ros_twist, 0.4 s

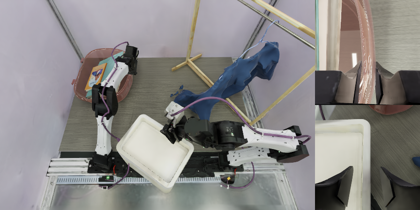R 95 -2 315, 53 74 -41, 82 -57 2, 49. L 558 202 102, 62 9 -78, -6 -99 -15, 18. Camera -171 22 956, 49 1 -87, -1 -100 -2

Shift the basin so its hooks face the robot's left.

right_twist: {linear: {x: 0.000, y: 0.000, z: 0.000}, angular: {x: 0.00, y: 0.00, z: 0.00}}
right_gripper: {position: 0.050}
left_twist: {linear: {x: 0.000, y: 0.000, z: 0.000}, angular: {x: -0.01, y: 0.00, z: 0.00}}
left_gripper: {position: 0.000}
